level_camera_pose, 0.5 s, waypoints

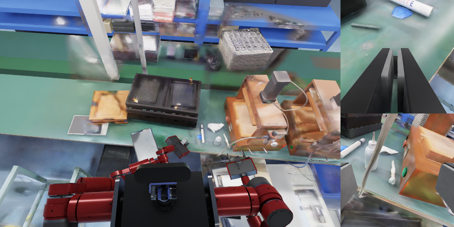R 407 1120 420, -4 33 94, 94 -30 15, 78. L 113 1218 534, 60 65 47, 61 0 -79, 4. Camera 1253, 0 84 54, 100 0 0
R602780355496533594594470515078 L528804383560565547561500421004

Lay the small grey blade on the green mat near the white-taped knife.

R599785353491539592597483517077 L528807383560565547561500421020
